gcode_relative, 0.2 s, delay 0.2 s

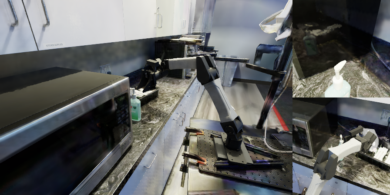R 497 -143 187, 65 73 -20, 75 -66 0, 63. Camera 247 620 500, 25 -87 -41, -96 -27 -1

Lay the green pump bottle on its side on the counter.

G91 G1 X-0.1 Y-0.2 Z-0.1 A-0.3 B-0.1 C0.1 S63.3
